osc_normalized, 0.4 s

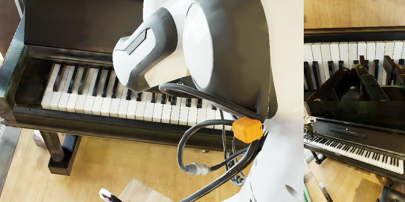R 317 335 112, 0 -1 -100, -39 92 -1, 36. Camera -176 60 949, 46 29 -84, 54 -84 1

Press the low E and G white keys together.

[-0.009, 0.090, -0.167, -0.001, 0.000, 0.025, 0.17]
